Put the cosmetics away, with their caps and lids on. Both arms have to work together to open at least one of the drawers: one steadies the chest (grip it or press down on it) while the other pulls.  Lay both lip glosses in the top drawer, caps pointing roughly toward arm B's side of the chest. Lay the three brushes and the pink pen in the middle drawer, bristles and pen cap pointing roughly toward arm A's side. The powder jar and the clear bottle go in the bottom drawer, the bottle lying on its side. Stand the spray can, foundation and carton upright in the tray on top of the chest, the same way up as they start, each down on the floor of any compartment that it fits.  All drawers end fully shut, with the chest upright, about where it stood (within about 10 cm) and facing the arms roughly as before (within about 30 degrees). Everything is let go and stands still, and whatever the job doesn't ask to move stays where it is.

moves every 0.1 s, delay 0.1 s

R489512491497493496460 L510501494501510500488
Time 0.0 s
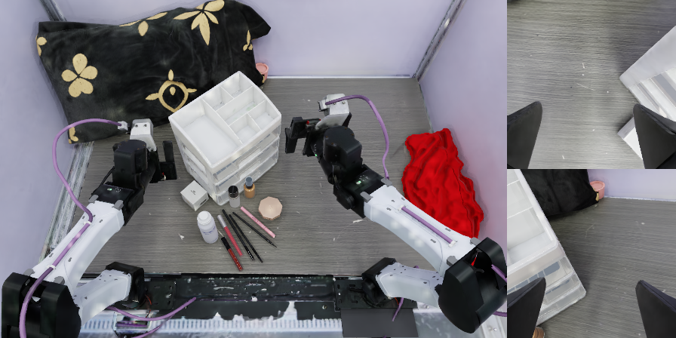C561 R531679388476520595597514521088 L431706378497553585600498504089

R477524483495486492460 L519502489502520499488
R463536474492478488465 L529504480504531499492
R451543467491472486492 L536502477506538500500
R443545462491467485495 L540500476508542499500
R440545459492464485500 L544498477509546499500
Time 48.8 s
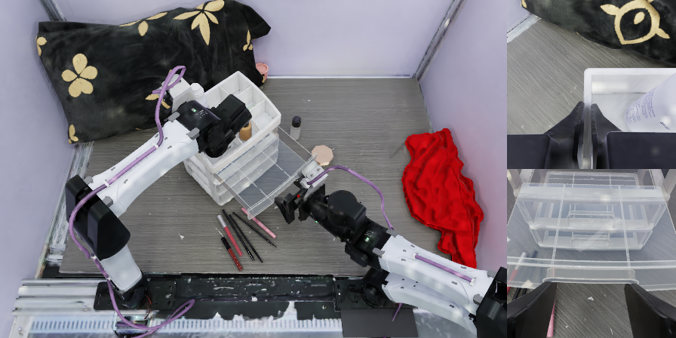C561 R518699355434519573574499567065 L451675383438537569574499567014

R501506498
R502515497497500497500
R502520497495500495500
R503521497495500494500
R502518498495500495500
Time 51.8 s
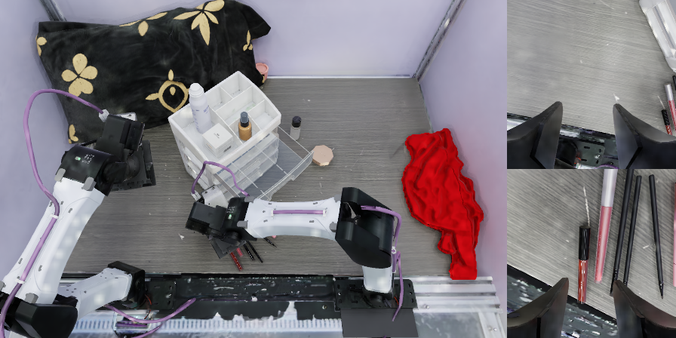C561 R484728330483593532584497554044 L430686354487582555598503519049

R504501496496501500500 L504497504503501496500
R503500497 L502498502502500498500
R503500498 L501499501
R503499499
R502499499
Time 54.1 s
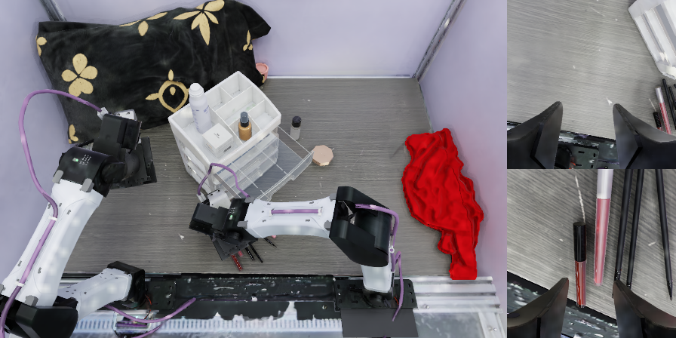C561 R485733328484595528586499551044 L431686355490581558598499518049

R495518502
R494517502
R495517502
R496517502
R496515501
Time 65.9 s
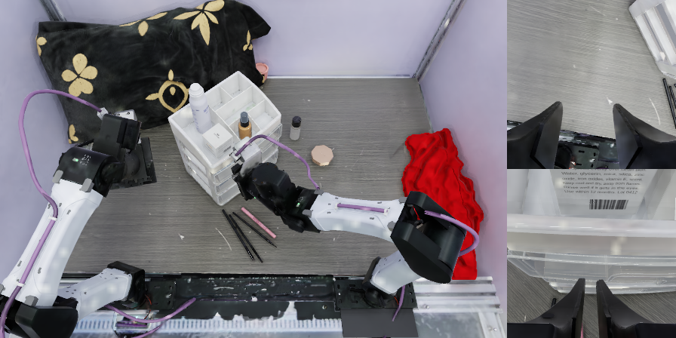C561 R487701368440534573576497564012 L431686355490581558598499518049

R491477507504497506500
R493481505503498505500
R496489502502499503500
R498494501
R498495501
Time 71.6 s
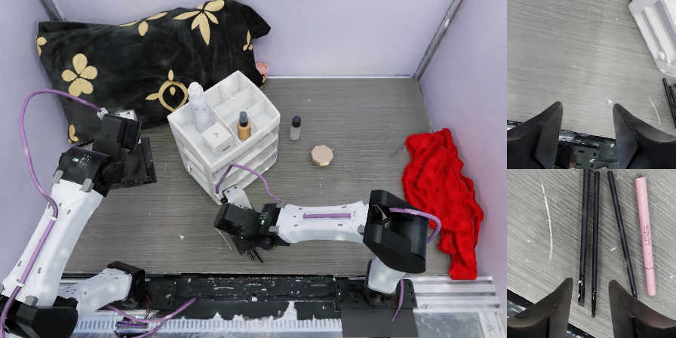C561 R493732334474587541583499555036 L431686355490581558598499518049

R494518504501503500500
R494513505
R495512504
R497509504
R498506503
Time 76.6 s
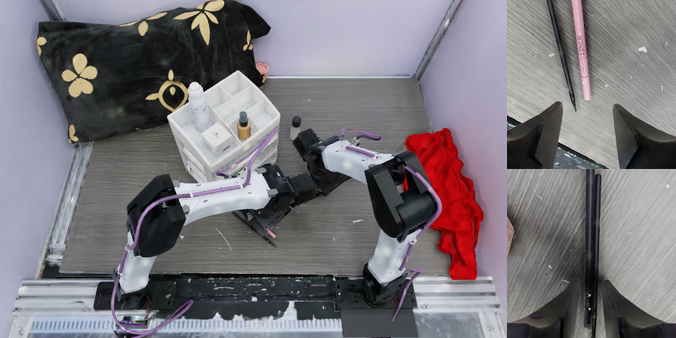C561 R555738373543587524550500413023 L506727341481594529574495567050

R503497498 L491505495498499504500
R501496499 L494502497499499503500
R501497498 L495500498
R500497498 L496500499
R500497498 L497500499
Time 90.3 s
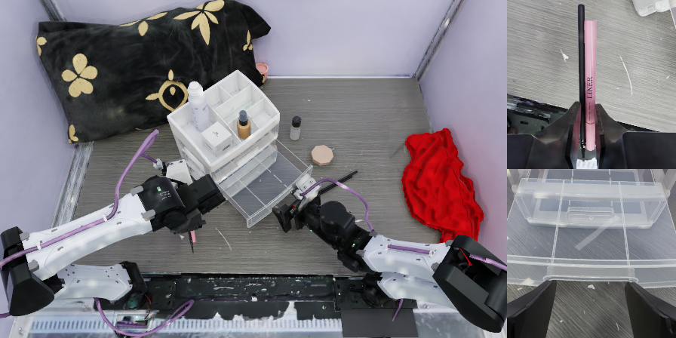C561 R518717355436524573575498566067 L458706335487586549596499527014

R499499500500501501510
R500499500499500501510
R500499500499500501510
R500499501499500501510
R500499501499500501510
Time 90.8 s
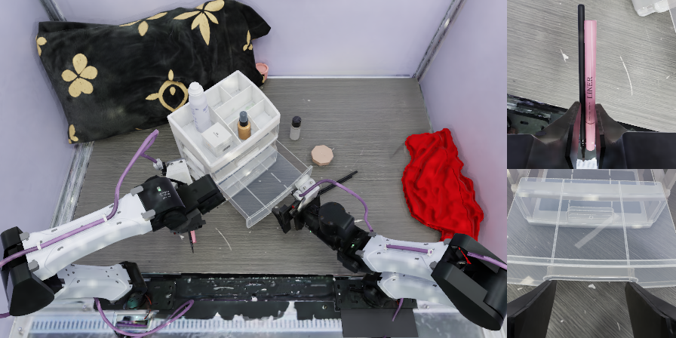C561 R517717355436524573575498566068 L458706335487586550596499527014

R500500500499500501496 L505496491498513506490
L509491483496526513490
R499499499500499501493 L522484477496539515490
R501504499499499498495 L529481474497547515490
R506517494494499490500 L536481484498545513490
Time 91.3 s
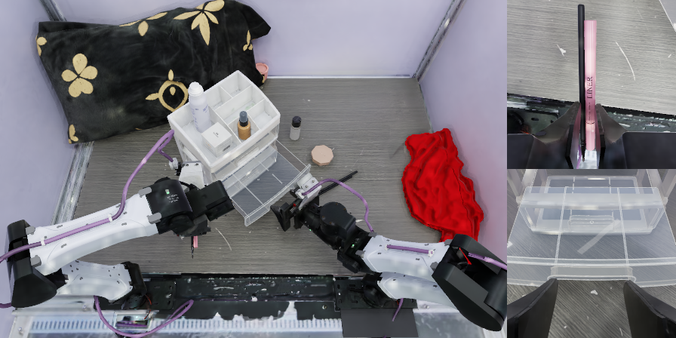C561 R517714356436520574575501566063 L463702331492586550600506505014

R511527490488500484500 L540483495498542511490
R516524484486500482500 L546487516497536510490
R520521481485500481500 L552491530496534509490
R522515478487500484500 L557494546495532506490
R522514476487500487500 L558497559496531503490
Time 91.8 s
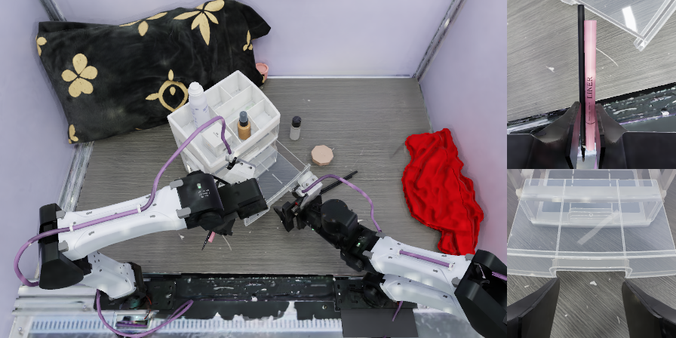C561 R519712354437527572575501566061 L480695335502587550590520462014

R525522480481505489500 L555499566497532500490
R528528486474510491500 L554500568499534498490
R536538497464521492469 L549502564501532496490
R545545505457529493469 L546504560503529494490
R551543509453536495477 L536515545503523494490
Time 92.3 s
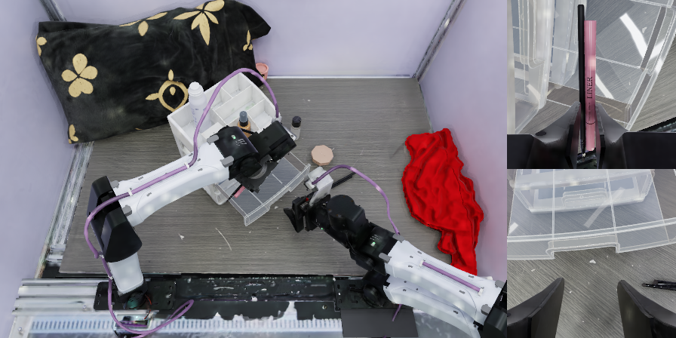C561 R526712352445541573582512556042 L497696361512588546576522438014

R552539508452539498500 L529523533502517494490
R552529507454543501500 L520529517502512494490
R552521507456546502500 L514536507501509494490
R554517510458550502500 L508541500499507496490
R557516511460554501500 L508537500499505495490
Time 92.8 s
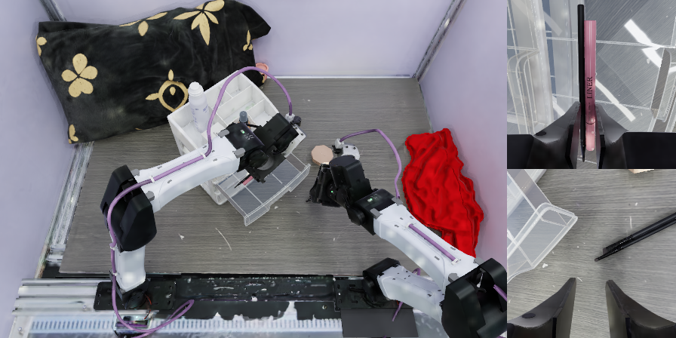C561 R544718364481573565595530495030 L501707370517588545567523429014

R554515511463554498500 L509527502500504494490
R552514509465554495500 L509524503500504494490
R541513508470548491500 L508521501499504495490
R534514505473543488500 L506519500499504496490
R525520500477533487500 L506514500499504496490
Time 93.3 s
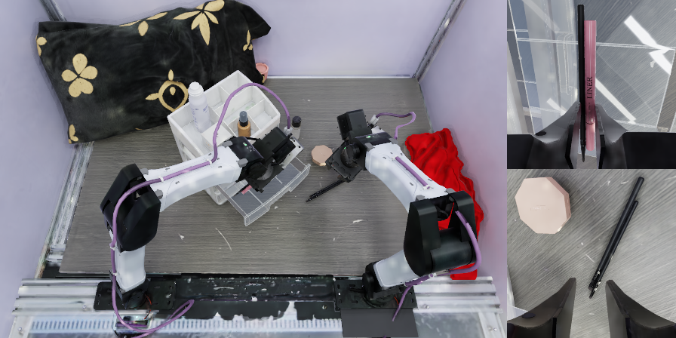C561 R558720379510591539569522431030 L501717370517588544566523428014

R520524498480525487500 L506511500499504497490
R518525486483516488500 L506508500498504497514
R517523477485509490500 L506507500498503497513
R516514473487505491500 L506501500499503496512
R515510474489502492500 L507495500500503494500
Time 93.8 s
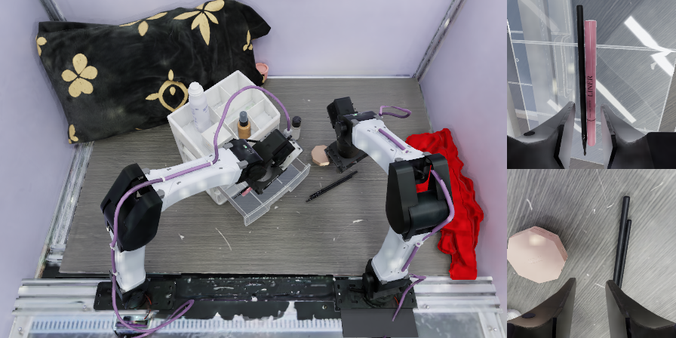C561 R561727385523594525550510414030 L501718370518588544565523428026

R514510473488501492500 L506495500500503494500
R514510473488500492500 L505495500500503495500
R514510473488500492500 L504495499500503496500
R514510472488500492500 L503495499500502496500
R512510473488500493500 L503495499500502496500
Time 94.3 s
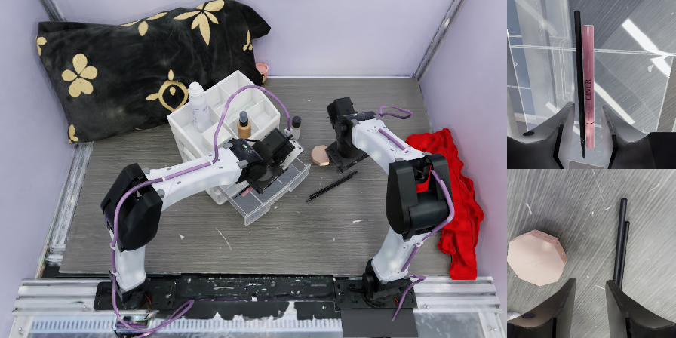C561 R562727385525594524548510413030 L502718370519588544565522427026

R510508476489499494500 L503495499500502496500
R507505482491499496500 L502495499501502497500
R504503488494499498500 L502495499501502497500
R502502492496499499500 L502495500
R500501497 L502497500
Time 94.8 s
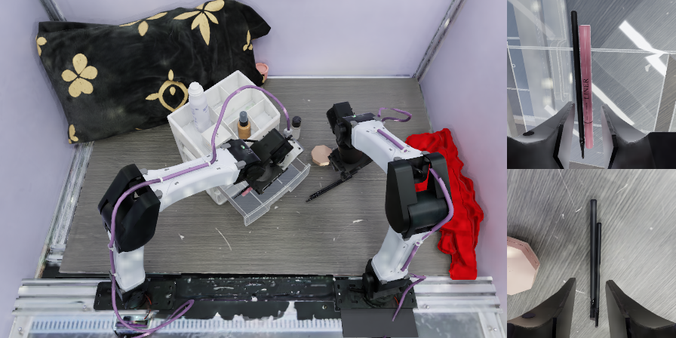C561 R564729380530594516548500412030 L502718370522587543564520426026

hold
hold
R499500502 L499502500
R499499502 L499502500
R499499502
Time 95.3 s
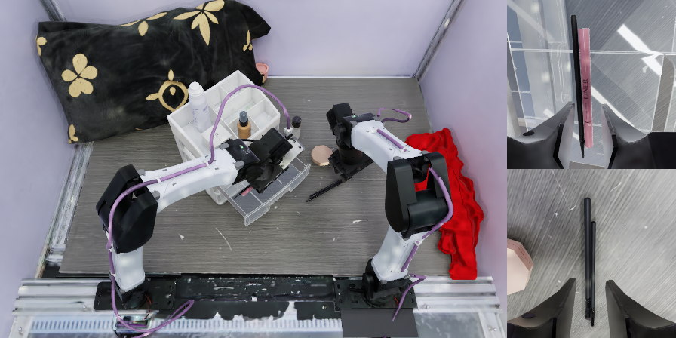C561 R565729379531594514548498413030 L503717370524587544564520426026

R499499502
R499499502
R499499502
R499499502
R499499502
R496508499 L494487496498499503500
R493516497 L489474492496499506500
R492522496 L491457494496499505500
R491524498501499501500 L497445497498498502500
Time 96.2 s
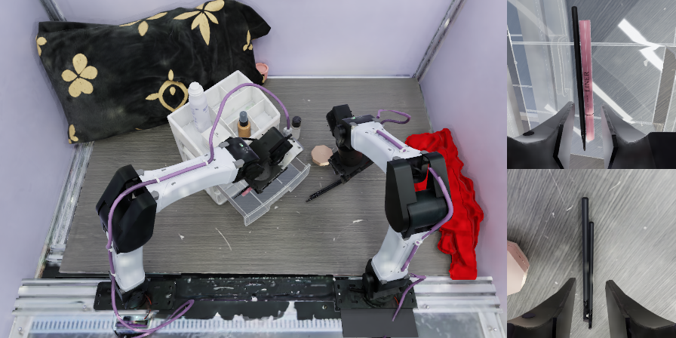C561 R565731377531594514549497413030 L502714369522588542564520426026

R493520502 L495448486496497501500
R494516505503501501500 L490458472493496501500
R495512505503501501500 L477472448488494505540
R495511505503501501500 L469476432485493506540
R495508503 L463471423486495506540
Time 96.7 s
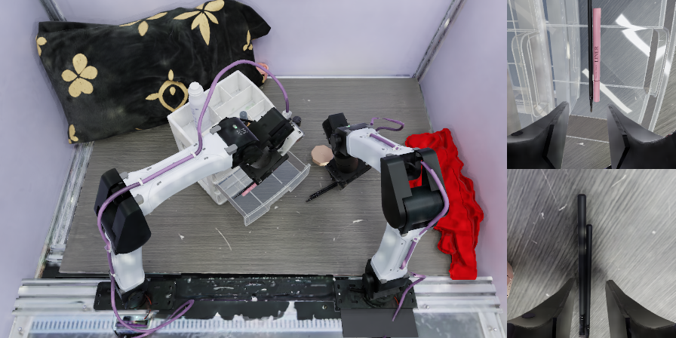C561 R564737377531594514550496414030 L499699365520590539566518427051

R495505502 L457469423487496506524
R496503502 L450474439491497507519
R496503502 L448479453494498508508
R496503501 L442488473498496503500
R496502501 L437492487501494499500
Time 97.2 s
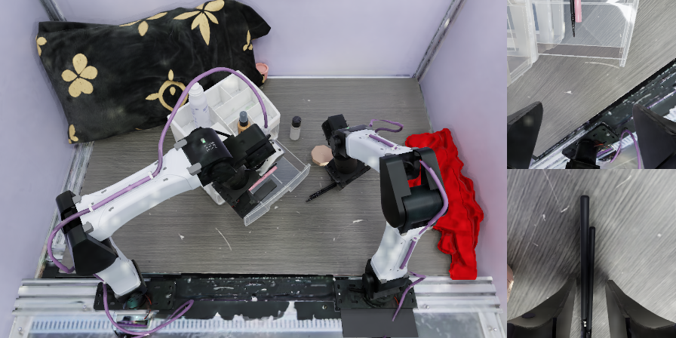C561 R563739377530594515550497414030 L485687344517593532567513427088

R497502500501501501470 L427502500502487495500
R498501500501501501470 L425506511503482491500
R499501500500501501481 L430515516501477489500
R500501499500501500490 L438520518500475489500
R500501499500501500490 L451520518499476490500
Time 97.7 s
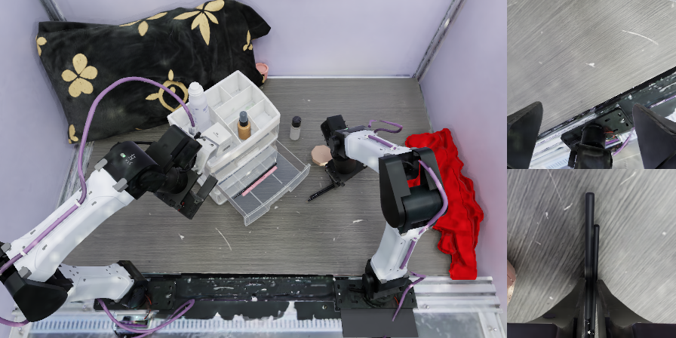C561 R563739377530594516550498413011 L454689343515591539584509447088

R500501499500500500490 L460519516499478491500
L472514511500484492500
L479511507500488493500
L491505505501495495500
L500502504500499497500
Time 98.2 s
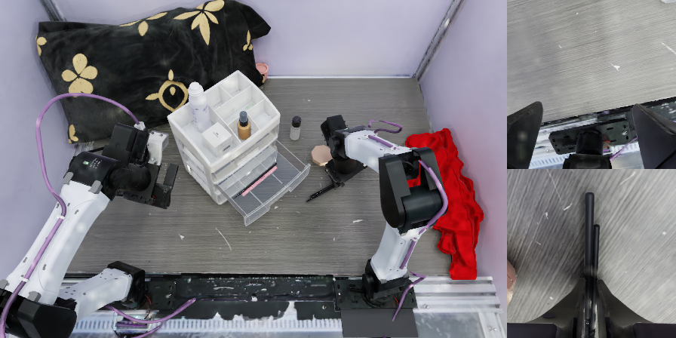C561 R563739377530594516550498413011 L436695347509590542597502475088

L505501503
L505501502
L505501502
L505501502
L504501502
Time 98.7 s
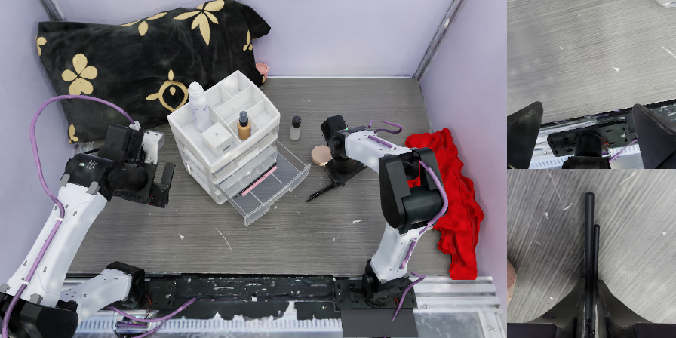C561 R563739377530594516550499413011 L435695348510590543597500476088

L503500502
L502499501
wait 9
R501482495498500500490
R502463491497500500490
R498449491497499501490
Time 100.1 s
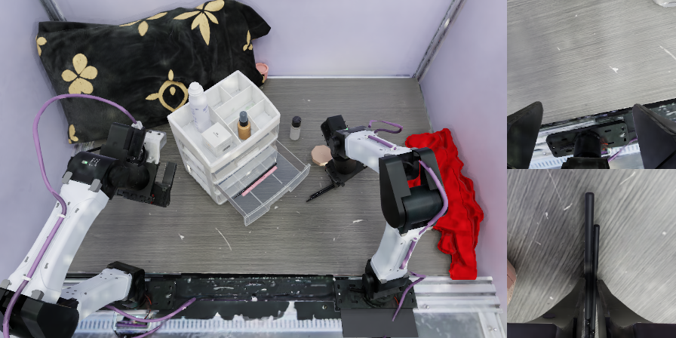C561 R563739377530594515550498413011 L436696348511590542597499475088

R494435496500497504490
R486429489502494505490
R481431474501490506490
R473430463502489506490
R468426461504489506490
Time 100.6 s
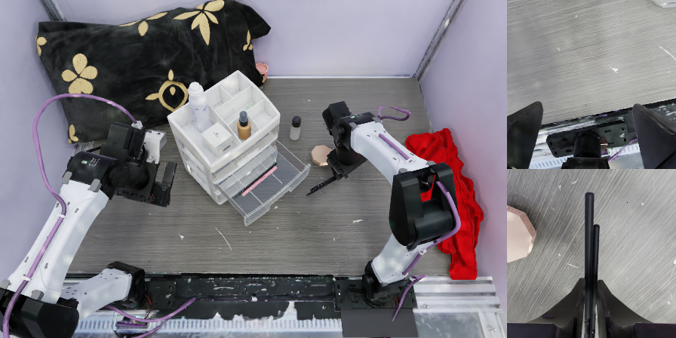C561 R559720374527594518553501415011 L436696348511590542597499475088

R464428470507491506490
R462433478508493506490
R456452488506494505490
R451468497503495504490
R439479507503493504490
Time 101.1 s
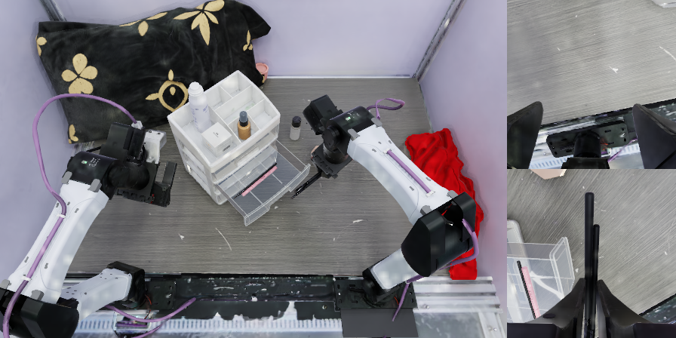C561 R543699366517593531564513425011 L436696348511590542597499475088

R431484515505492503490
R430488518507492504490
R434489520508492505490
R452499518508495505490
R464508518507497504490
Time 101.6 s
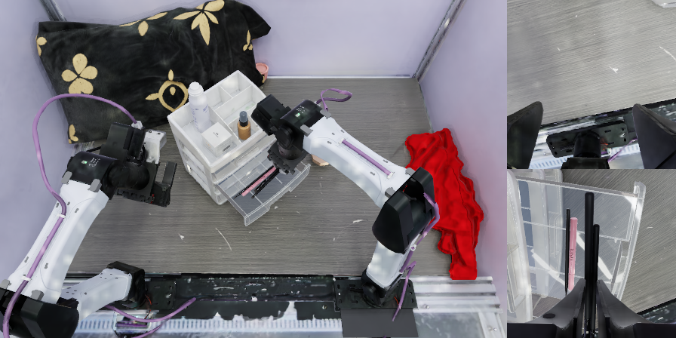C561 R516698369509593535573517434011 L436696348511590542597499475088

R481515512507499503490
R492520508506499503490
R499524505504500501490
R499518507505500502490
R497508509506500503490
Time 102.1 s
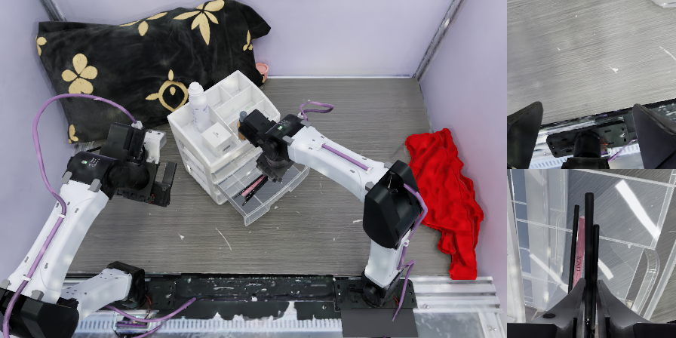C561 R511711369509593535575517436011 L436696348511590542597499475088

R497505509506500503490
R498502508505500502490
R499500507504500502490
R499495507504500502490
R500493507504500501490
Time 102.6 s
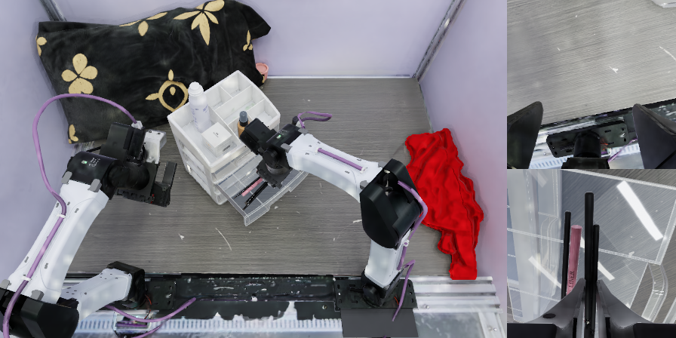C561 R511717369509593536575518436011 L436696348511590542597499475088

R500490507504500501514
R500489507504500501512
R500490506503500501511
R501490505503500501500
R501490505
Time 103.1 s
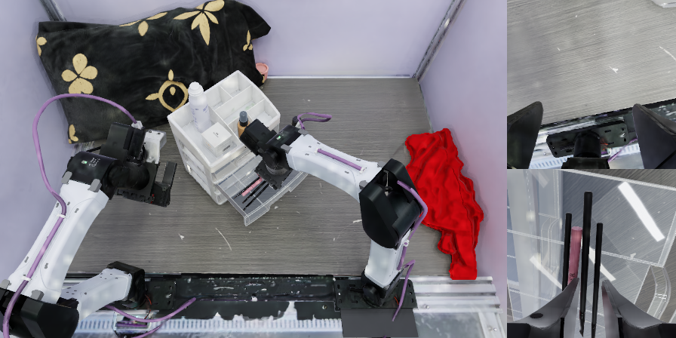C561 R511718370508593537574519436023 L436696348511590542597499475088

R500490505
R500493504502500500500
R499497503
R499498503
R499498503
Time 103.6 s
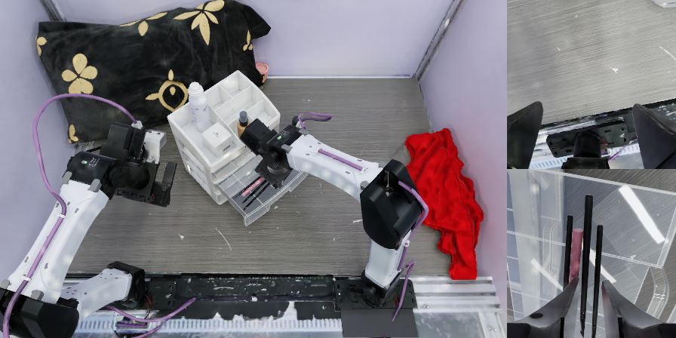C561 R511717370509592538574519436023 L436696348511590542597499475088

R499499502
R498499502
R499499502
R499499502
R499499502
R498499501
R499499501
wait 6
R505484494497500498500
R510468489495500496500
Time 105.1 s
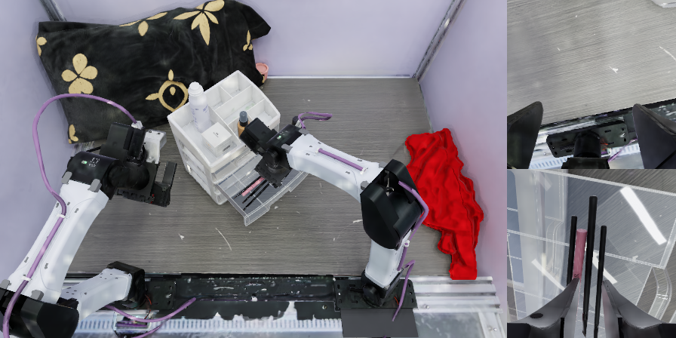C561 R511716371508592539575520436023 L436696348511590542597499475088

R506452493497498497500
R504448495499496498500
R499455495506488500500
R494462494513481502500
R498476479519470499489
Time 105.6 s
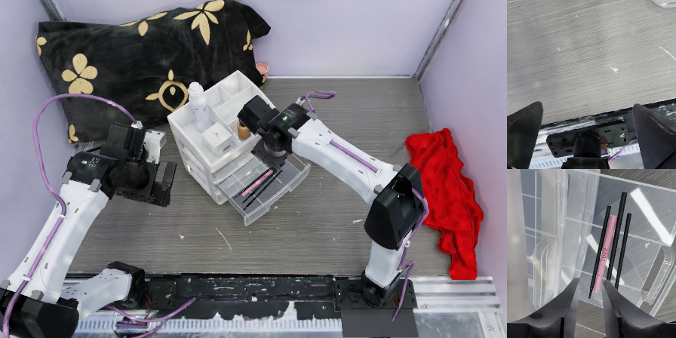C561 R508697374503589545577527442023 L436696348511590542597499475088

R497484468524462497489
R499491458530455494492
R498491458535452494500
R497492462541453494500
R495490466545454495500
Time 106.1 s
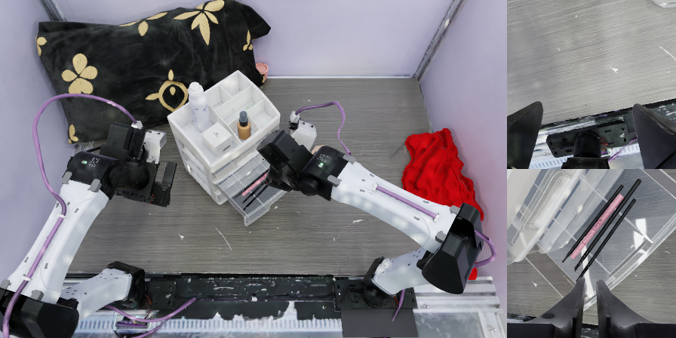C561 R511692357478574564594534494012 L436696348511590542597499475088

R491499471547457494500
R487508475548460494500
R486523480541467493500
R487531483534473493500
R485532490522481496500
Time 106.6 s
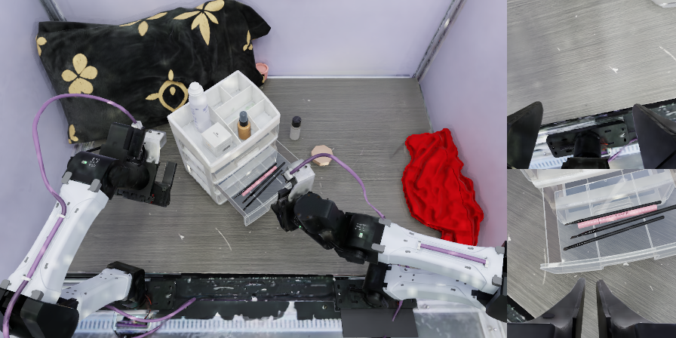C561 R512698343445543572582513555012 L436696348511590542597499475088

R483535494513485497500
R471517512508490501500
R460502525506492505500
R450496541503494505500
R445490553502496506500
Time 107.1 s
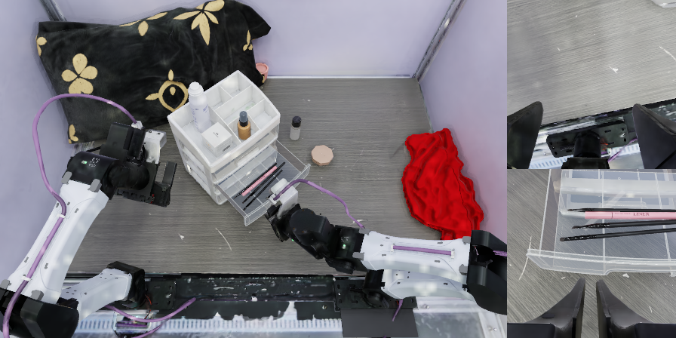C561 R507711346440540570575497566012 L436696348511590542597499475088

R443485553502496507500
R447485548503496507500
R457486538503496507500
R464487531503497507500
R471489522502497507500
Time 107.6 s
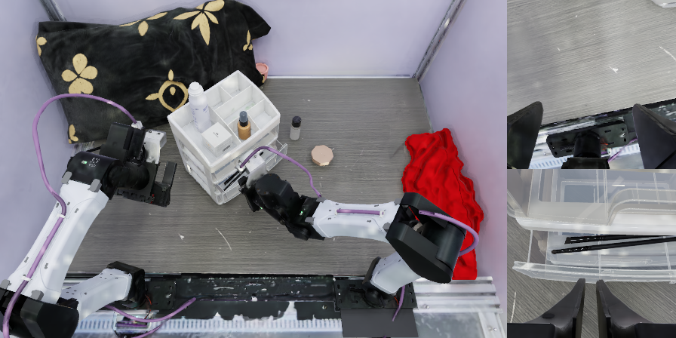C561 R491712365442542570576496564012 L436696348511590542597499475088

R475490517502497506500
R481496511501497505500
R485502507500497503500
R489503503500496503500
R491501501500496503500
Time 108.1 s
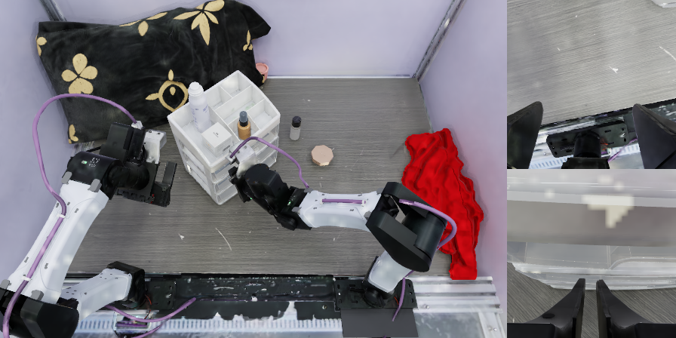C561 R486712370443541571577496564012 L436696348511590542597499475088

R491498501500497504500
R492497501500497504500
R492497501500497504500
R491497501500497504500
R492497501500497504500
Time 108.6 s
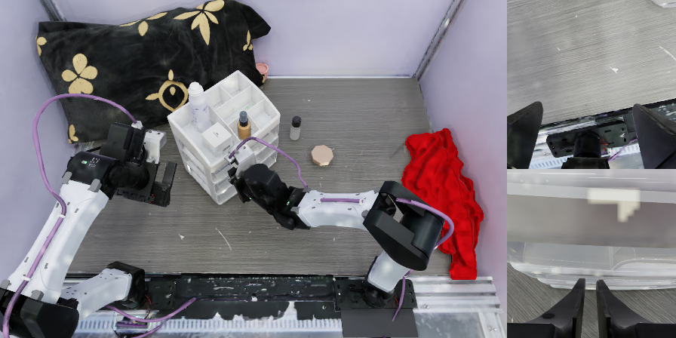C561 R485713370442541571576497565012 L436696348511590542597499475088

R494497501500498504500
R495496501501499503500
R496496501501499503500
R497496501
R498496501
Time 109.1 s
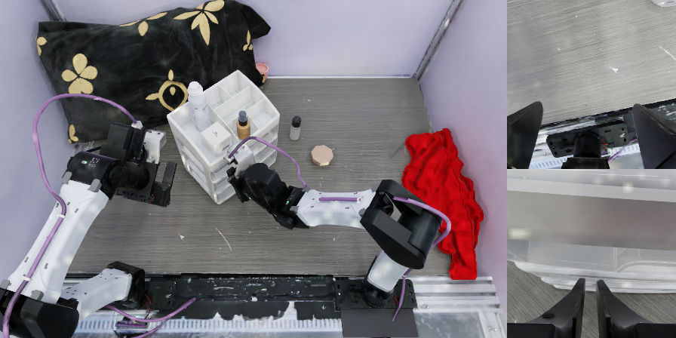C561 R484713370440540569575498566012 L436696348511590542597499475088

R499496500
R500497501
R500497501
R500498501
R501498501
R500498501
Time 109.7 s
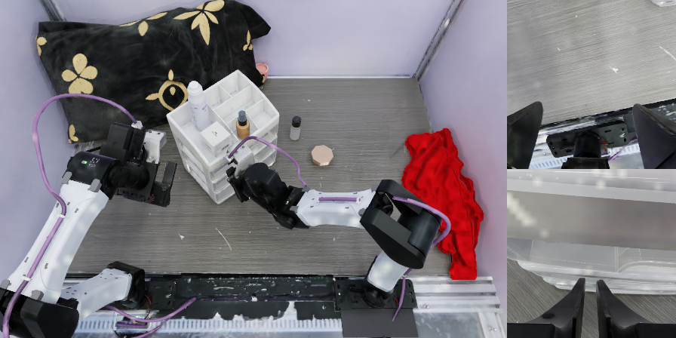C561 R483713370439539569574499567012 L436696348511590542597499475088

hold
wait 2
R512500488500502500500
R524500476500503499500
R525494470502500503500
R523492467503498505500
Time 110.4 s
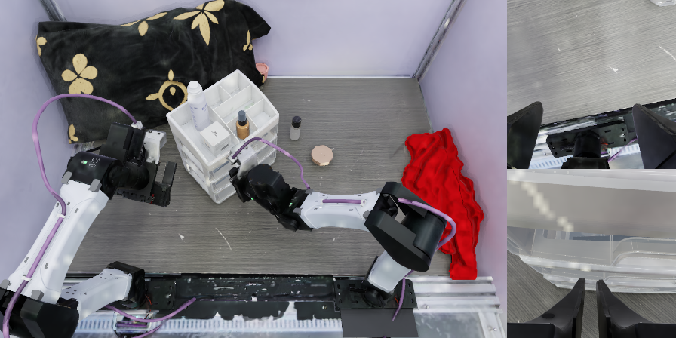C561 R486710369438536570575500566012 L436696348511590542597499475088

R521514481502497504530
R525539495500498500530
R534560505498500495522
R540568511497501493500
R536563508497500492500
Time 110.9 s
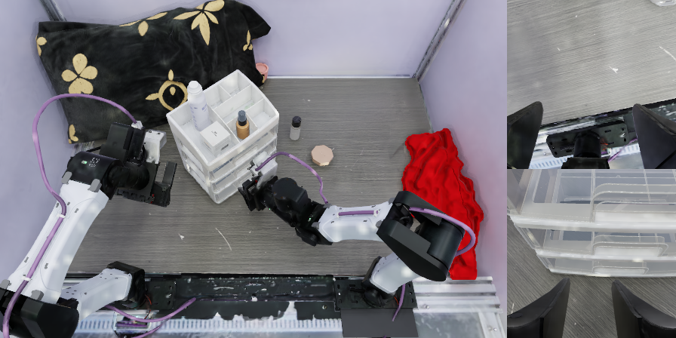C561 R495715367437528572575502566041 L436696348511590542597499475088

R529556504496499492500
R508537507497498494500
R493524512498497496500
R486516512498497496500
R485511513498498497500
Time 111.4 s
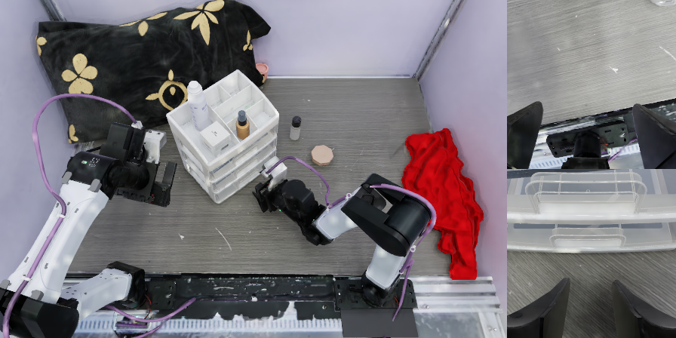C561 R502730373440533573577500563041 L436696348511590542597499475088

R491511508498498496500
R496514504497498495500
R500516499496498494500
R501516497496498494500
R503517494496498494500
